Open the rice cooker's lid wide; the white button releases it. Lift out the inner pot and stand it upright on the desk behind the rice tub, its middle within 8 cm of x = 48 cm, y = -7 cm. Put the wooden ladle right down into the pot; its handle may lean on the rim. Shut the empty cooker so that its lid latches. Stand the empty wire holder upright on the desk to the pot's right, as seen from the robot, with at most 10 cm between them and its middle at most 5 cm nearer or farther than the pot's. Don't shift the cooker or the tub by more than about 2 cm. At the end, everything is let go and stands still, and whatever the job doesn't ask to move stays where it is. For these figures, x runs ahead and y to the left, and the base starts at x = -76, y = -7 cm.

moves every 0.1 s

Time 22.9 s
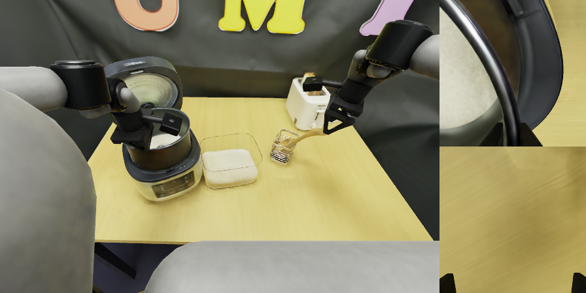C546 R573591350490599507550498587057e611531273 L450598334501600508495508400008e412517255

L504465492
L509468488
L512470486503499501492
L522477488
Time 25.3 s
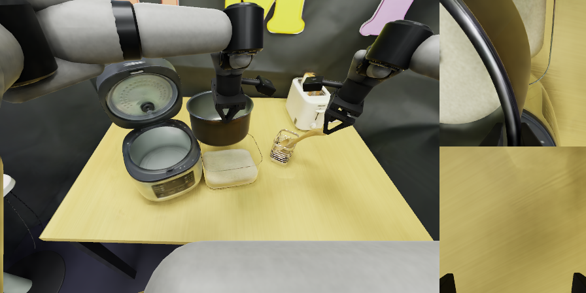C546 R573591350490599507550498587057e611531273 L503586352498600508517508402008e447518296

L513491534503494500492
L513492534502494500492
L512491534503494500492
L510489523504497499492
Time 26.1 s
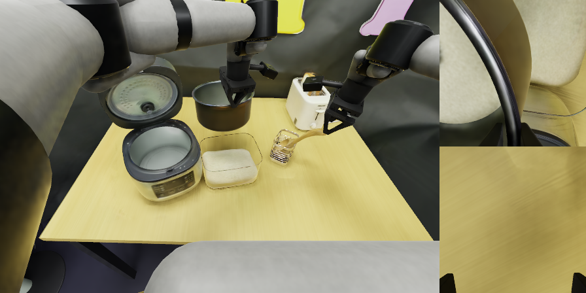C546 R573591350490599507550498587057e611531273 L509587369497600508530508405008e463519302

L506490514503499500492
L504491512503499500492
L503491512503499500492
L503491512502498500492
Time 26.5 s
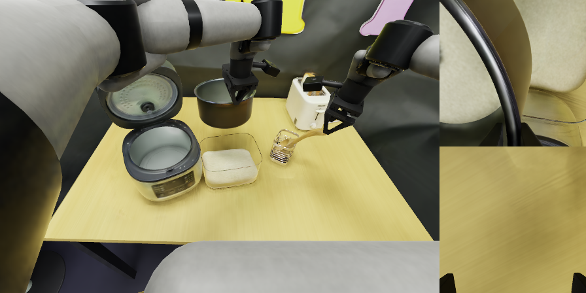C546 R573591350490599507550498587057e611531273 L511586372496600509532509406008e467519302

L503491512
L502491510
L502490507
L500490505
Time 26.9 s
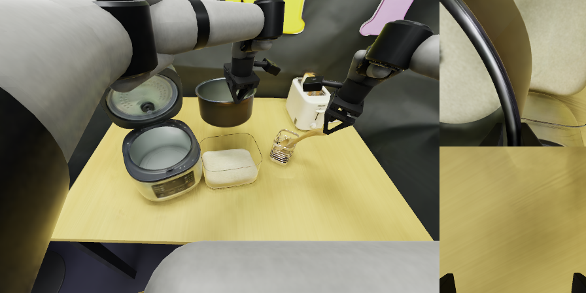C546 R573591350490599507550498587057e611531273 L512587374496600508532509406008e470519303

L499490505
L499490505
L499490505
L499492504
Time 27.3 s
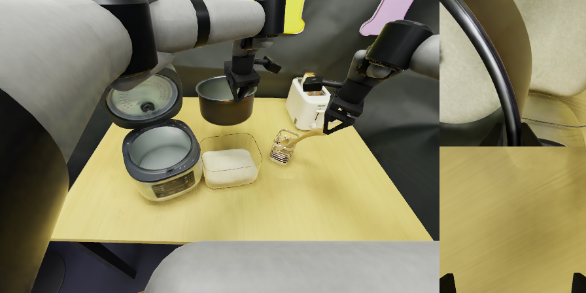C546 R573591350490599507550498587057e611531273 L512585375496599509532510406008e470519303

L500495503
L500498502
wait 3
B505496500
B509493500
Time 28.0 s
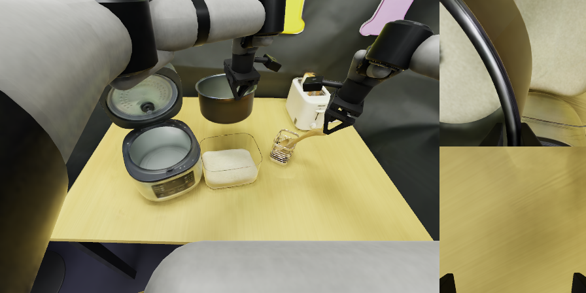C546 R573591350490599507550498587057e611531273 L512584375496599510532511406008e470518303

B512490500
B515489500
B515488500
B515488500
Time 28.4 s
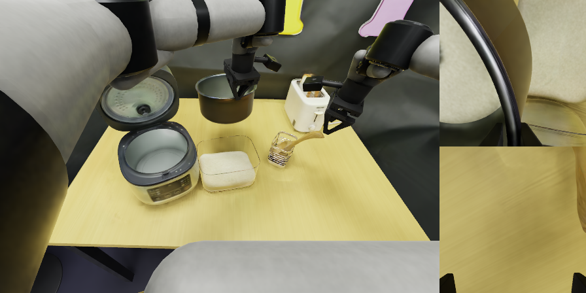C548 R576593352490599507550498587057e615532275 L515586377496599510533511406008e473520304

B515488500
B515488500
B515488500
B515488500
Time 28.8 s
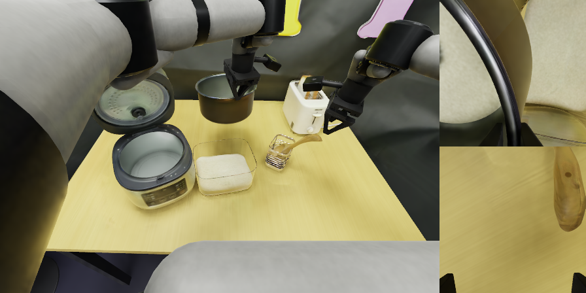C547 R570591349490599507549498587057e610530272 L509584374496599510533511406008e468518300

B515488500
B515488500
B515488500
B515488500
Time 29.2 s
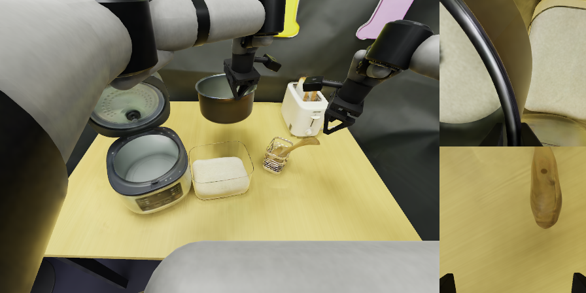C546 R574584356490599507549498587057e613524279 L513577381496599510533511406008e472512308

B515488500
B515488500
B515488500
B515488500
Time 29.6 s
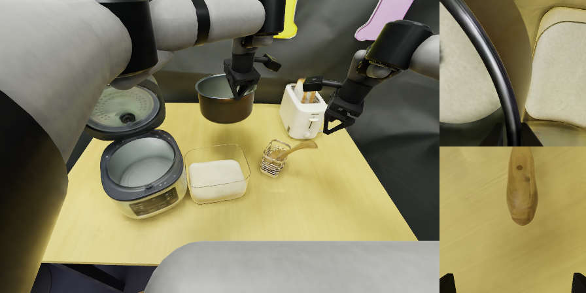C546 R575588355490599507549498587057e614528278 L513581380496599510533511406008e472516307

B515488500
B515488500
B515488500
B515488500
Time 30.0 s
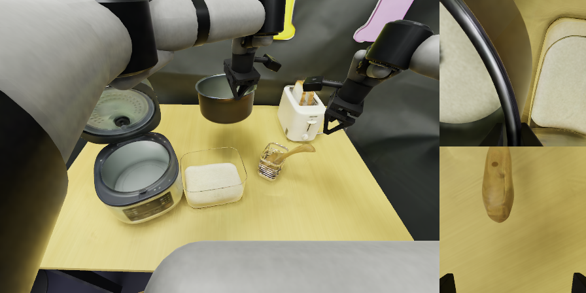C547 R575590353490599507549498587057e614529276 L513583378496599510533511406008e472517305

B515488500
B515488500
B515488500
B515488500
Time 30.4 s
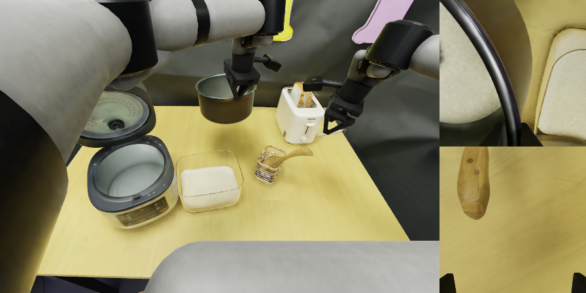C546 R577591353490599507551498586057e615530275 L516584378496599510532511406008e474518306

B511491500
B507494500
hold
hold
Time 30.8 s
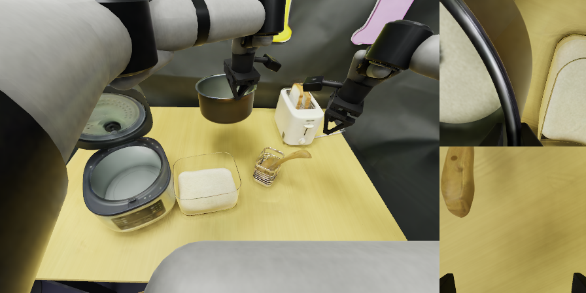C545 R574586358490599507549498587057e613526280 L513580382496599510533511406008e471514309

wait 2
L491512500
L482524501
L476533502
L475535501
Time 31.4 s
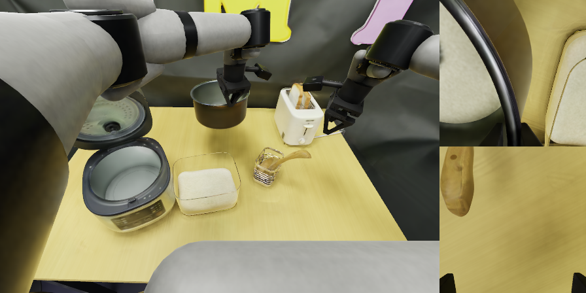C545 R574586358490599507549498587057e613526280 L506588383496599511533511406008e467518310

L478534501
L481533500500500499492
R490500500 L484536499
R480500500 L487538499
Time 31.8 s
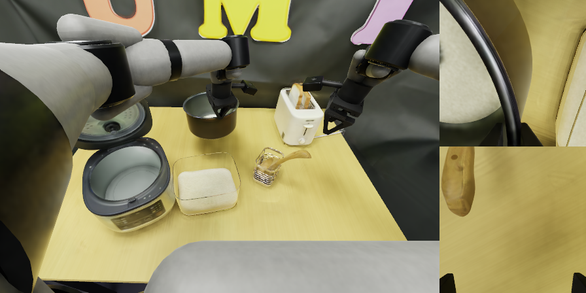C545 R573586357490599507550499586057e613526281 L499601384496599511534511407008e461526310

R479500500 L493529499
R478499500 L497528500
R476498500 L498532502
R481499500e491497510 L498527501
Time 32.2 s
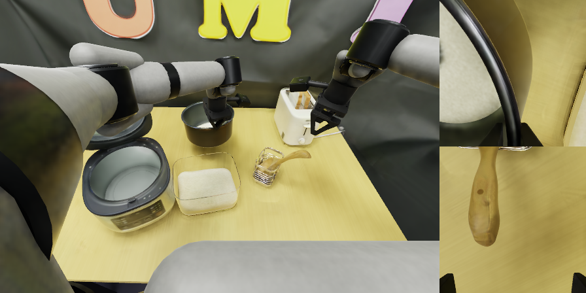C545 R566587357490599506551500586057e610528285 L496611384496599511534512407008e460532311

R477499500e490497511 L503528497
R474498500 L504529500
R483498501 L504526500
R491500500 L503521497
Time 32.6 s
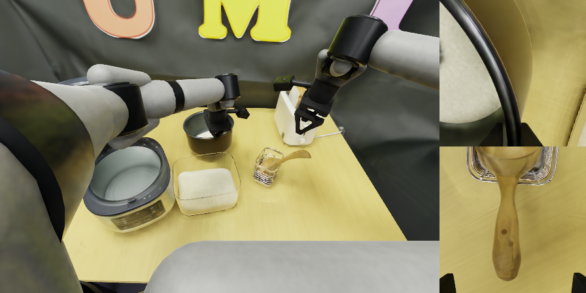C545 R555586357490599507549499587057e606528290 L496622384496599510534511407008e461539311

L503515497
L504514497
L505513495
Re499491499 L506514492
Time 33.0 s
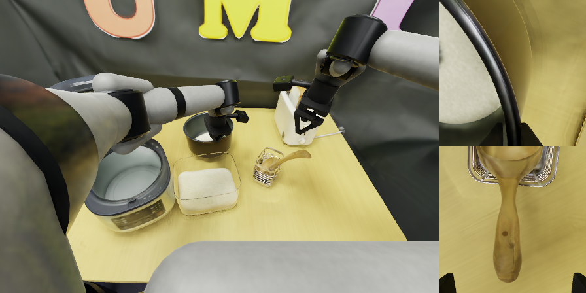C545 R555586357490599507549499587057e606528290 L496626384496599512534513407008e462542311

Re499492499 L505511492
R500498501 L505508493
L505506493498500499524
L505506493498500499524
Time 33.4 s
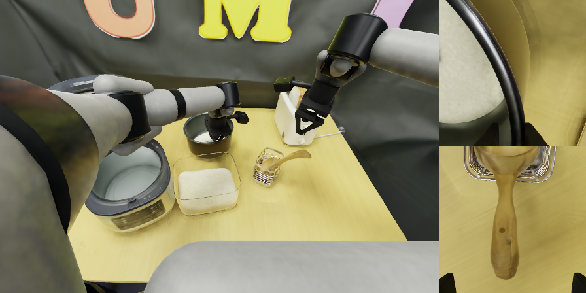C545 R556586357491599507549498587057e606526290 L496627384496599513534513407012e462542311

L505506493498500499519
L503505495
L501503497
L500502498
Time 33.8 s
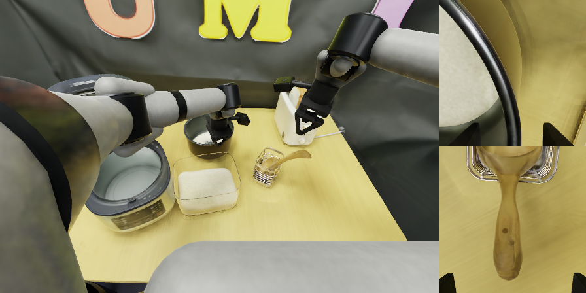C545 R556586357490599507549499587057e606526290 L498628383496599512534512407031e462543311

hold
hold
hold
L500486500
L500475500
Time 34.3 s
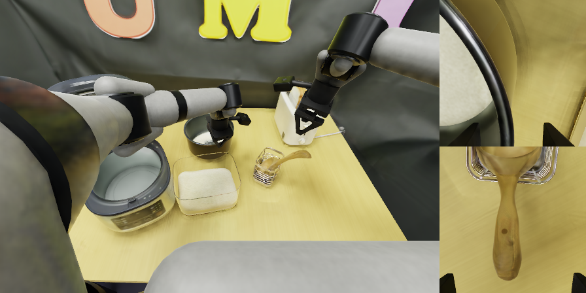C545 R556586357490599507549499587057e606526290 L498627382496599511534512407031e462543311

L500470502
L496481502
Re498492499 L496488499
Re498490499 L498489497
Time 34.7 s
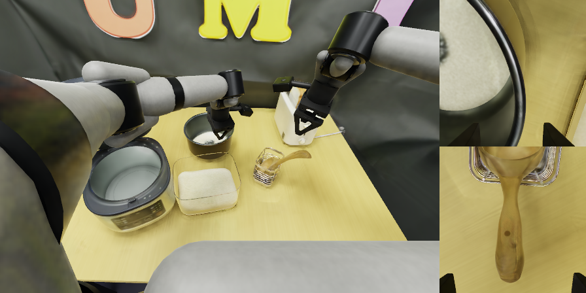C545 R555586357490599507549499587057e605525290 L499618383497599512534513407031e460537311

R502499501 L498488498
R502499502 L498486501
L498490499
L498492499
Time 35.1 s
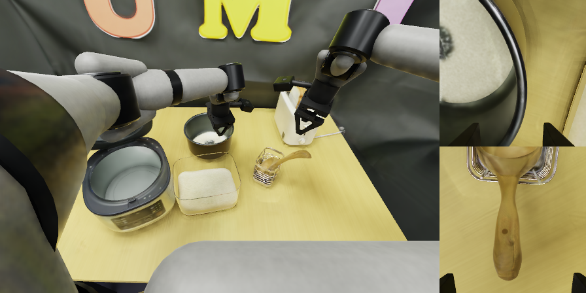C545 R556586357490599507549499587057e605524290 L499614383497599513534513407031e460535311

L498492499
Re497490499 L497492499
Re497489499 L498492498
R500498501 L498495498
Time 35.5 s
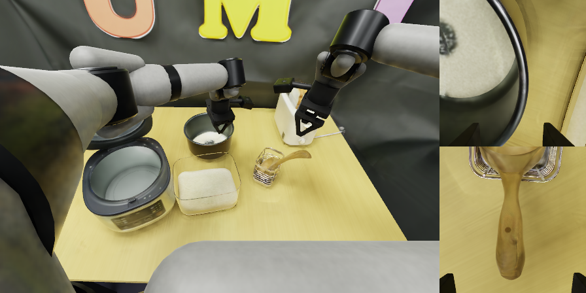C545 R556587356490599506549499587057e605522289 L499611383497599513534513407031e459533311

R500498502 L498498499
L498500499
L498500499
L498500499
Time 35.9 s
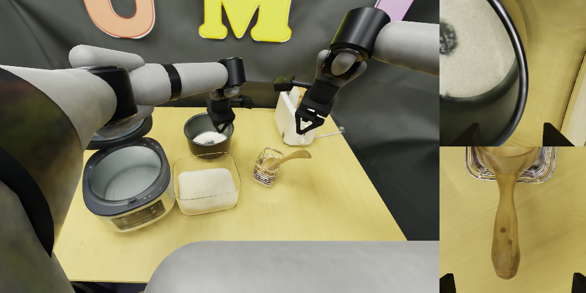C545 R556586357490599508549498587057e605521289 L499611383497599512534513407031e459533311

L499500498
hold
R500502499
hold
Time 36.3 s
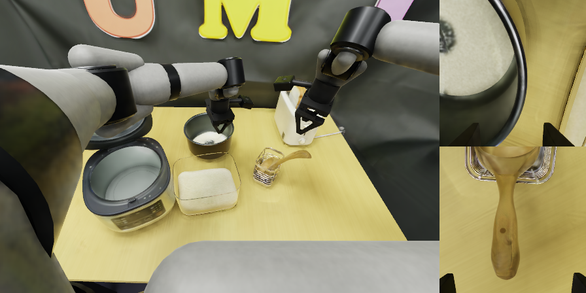C545 R556586357490599508549498587057e605521289 L498611383496599512534512407031e459533311

hold
hold
R502512497499502500500
R505521495
R504525492499502501500
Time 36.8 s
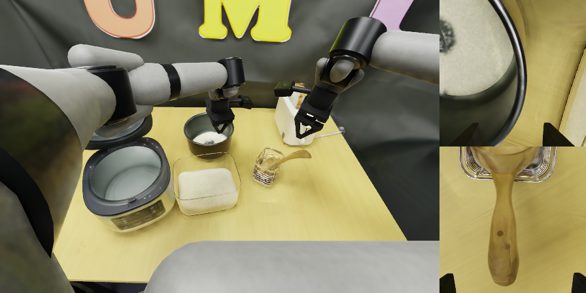C545 R557591357491599507551498586057e605524289 L498611382496599512534512407031e459532311

R503514495
R501509497e500499499
R502508498e500497499
R504509498500501499500
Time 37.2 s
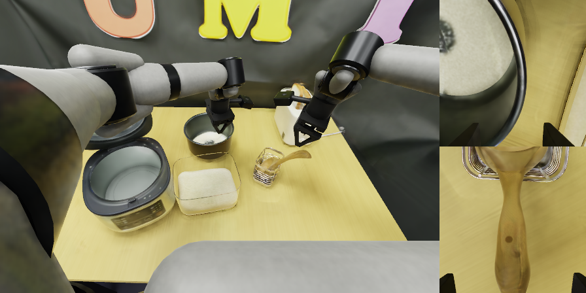C545 R557596355490599508551498586057e606526289 L498611382496599512534512407031e459532311

R504508499
R503509498499502500500
R502508498
R502508498e500497499
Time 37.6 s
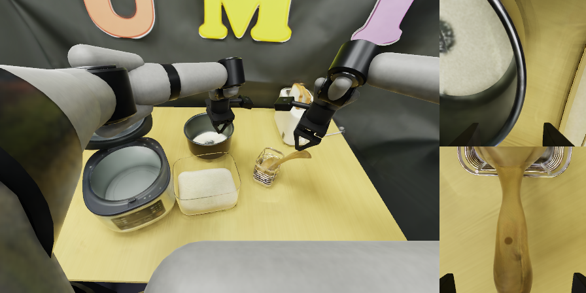C545 R558599354490599507552499585057e607527288 L498611382497599512534512407031e459532311

R502506499e499495499
R502503500
hold
hold
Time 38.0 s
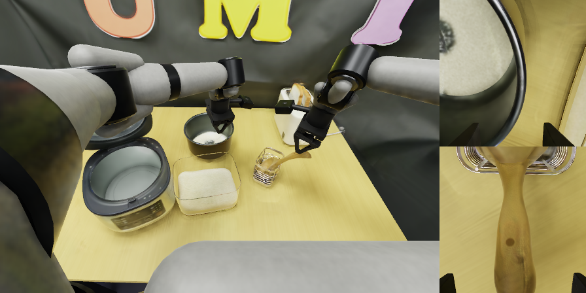C545 R559601354490599507553500585057e606527288 L498611382497599512534512407031e459532310

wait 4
R501510500 L490489503500503499495
R500520500 L481477505499505498495
R499527499500501500500 L473469510500505497500
R499519498 L482479508501503498500
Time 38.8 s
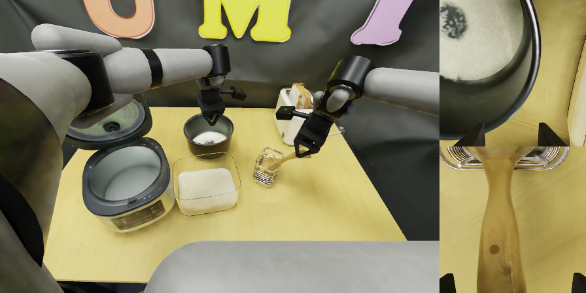C545 R561607354492599508554498584057e607530288 L492604384500599510529510405026e454527308

R497512498 L485481505500504498493
R497510500 L485478504498506497494
R498512500 L479470508499506497500
R498509499e497500502 L482478508501503499500
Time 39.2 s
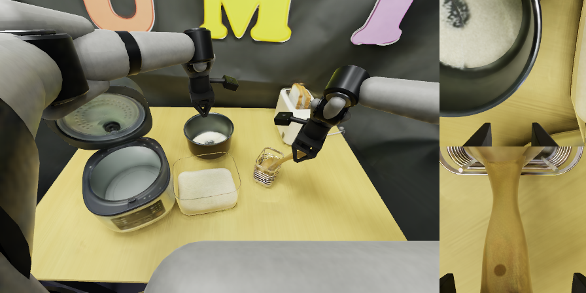C545 R560611354491599507554499584057e607532289 L487596384504600507522506403019e450521305

R498504500e497496502 L482480508501503498494
R498500500 L480477507500505497494
R497498501 L475471509500505497500
R498500499 L478477510
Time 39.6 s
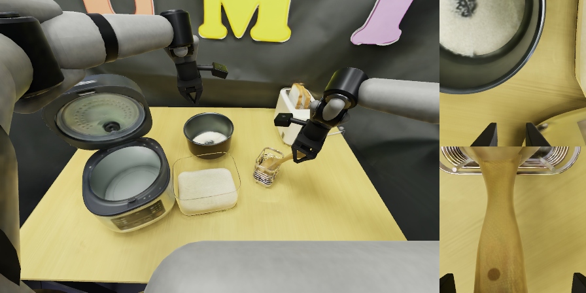C545 R561612354491599508554498584057e606531289 L478586386509599505516504401014e445516302

R498500499499500501460 L481479508501503499495
R498501499499500501460 L481476507500506498495
R498500499499500501460 L476472509500506498500
R499500500500500500475 L479479508
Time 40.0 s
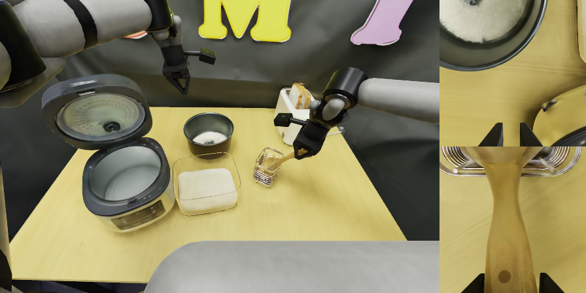C545 R560612354491599508554498584025e606532289 L471577389512599504509502400008e443513300

R499500500500500500475 L480481505500503498500
R499500499500500500475 L478478503499506497500
L477478504500505498500
L471480500500503499492
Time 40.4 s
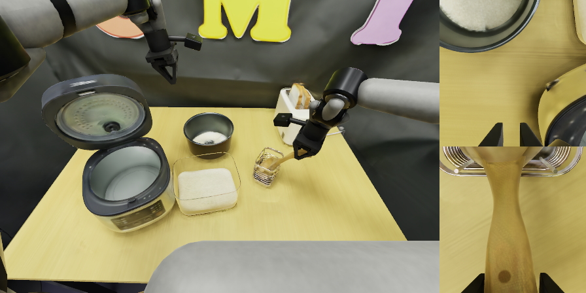C545 R560613354491599508554499584025e606531289 L464570389517599501502500400004e441511298

Re498494501 L471479497500503499492
Re498494501 L468476496
R501495500 L466480491
R501490500 L467484486
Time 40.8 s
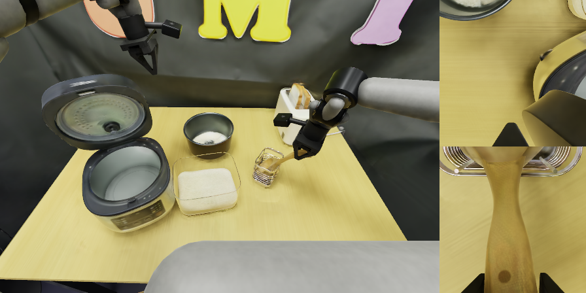C545 R560612354491599508554499584025e606530289 L454563387517599500500500400000e438509295

R502486500 L467487482
R500489499 L481492489e496489488
R501486499 L481494489e497489488
R502482498 L477491487
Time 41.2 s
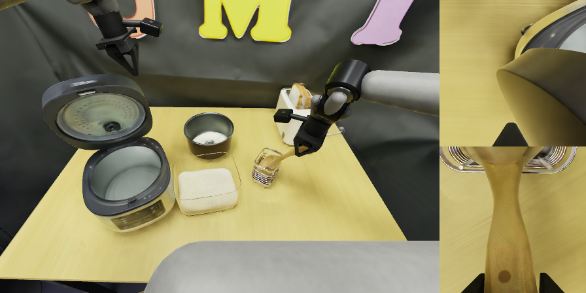C545 R560608354491599508554498584025e606528289 L443559379517599499500499400000e433505288

R502476499 L471488484
R503484499 L477492489
R502483500 L479496488
R501480499 L478497485
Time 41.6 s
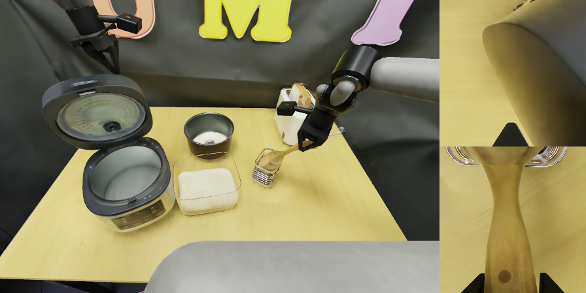C545 R560602353491599507554499584025e606524288 L434556375517599501501501400000e430503282

R500474500 L472495481
R501482501 L477495487
R501480500 L491497495
R500478499e496479495 L502500501e506496503
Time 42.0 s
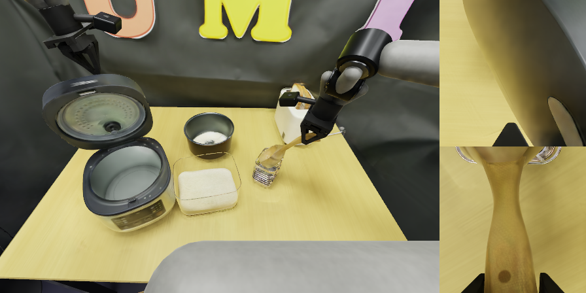C545 R560594353491599507554499584025e606519286 L425555369517599500502500400000e427502277

R501475501e496477494 L504500502e507495504
R502484502 L502497504
R501489501 L502495505
R501489499 L500500502
